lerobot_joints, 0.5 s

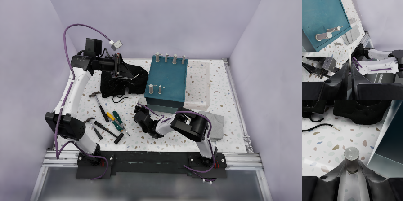R joints 66 117 51 43 46 16, 297 72 55, 92 28 -26, 29 -96 0, 19. L joints -11 94 105 -58 55 -17, 319 95 348, 22 -88 -42, -42 -47 77, 3. Camera -184 -15 979, 50 2 -87, 2 -100 -1
{"right_j1.pos": 65.8, "right_j2.pos": 116.5, "right_j3.pos": 51.2, "right_j4.pos": 43.4, "right_j5.pos": 46.4, "right_j6.pos": 16.2, "right_grip.pos": 22, "left_j1.pos": -11.4, "left_j2.pos": 93.6, "left_j3.pos": 104.9, "left_j4.pos": -57.9, "left_j5.pos": 54.9, "left_j6.pos": -17.1, "left_grip.pos": 4}

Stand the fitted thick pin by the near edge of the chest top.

{"right_j1.pos": 71.1, "right_j2.pos": 99.4, "right_j3.pos": 39.1, "right_j4.pos": 47.2, "right_j5.pos": 57.4, "right_j6.pos": 17.6, "right_grip.pos": 0, "left_j1.pos": -14.1, "left_j2.pos": 95.5, "left_j3.pos": 105.4, "left_j4.pos": -63.5, "left_j5.pos": 56.2, "left_j6.pos": -11.2, "left_grip.pos": 0}
